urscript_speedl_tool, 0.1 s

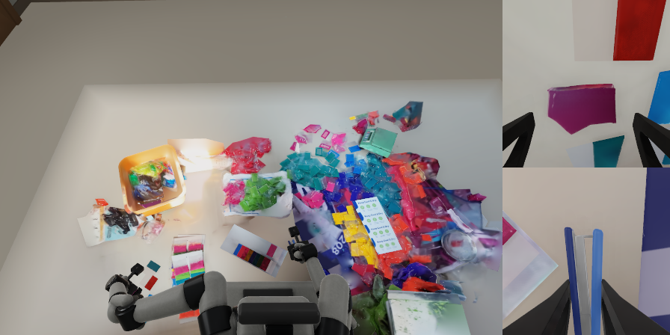R 193 1424 459, -11 93 35, 95 0 31, 24. L -569 1430 269, 2 100 0, 86 -2 -51, 83. Camera 1465, -1 83 55, 100 2 0

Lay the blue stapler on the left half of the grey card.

speedl(in_tool([0.099, -0.083, -0.044, 0.07, 0.07, -0.25]), a=5) # right
rq_move(203) # right
speedl(in_tool([0.033, 0.007, -0.149, 0.02, -0.02, -0.01]), a=5) # left
rq_move(17) # left
